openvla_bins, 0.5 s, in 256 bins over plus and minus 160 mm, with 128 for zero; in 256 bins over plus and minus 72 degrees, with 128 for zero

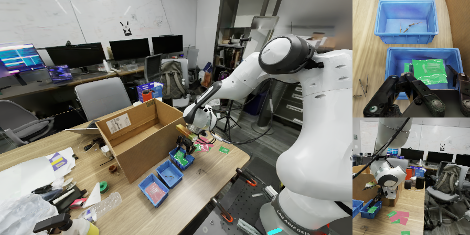R 30 232 821, -44 88 18, -65 -45 61, 56. Camera 738, -5 -81 -59

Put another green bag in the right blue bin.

129 129 128 127 128 128 51
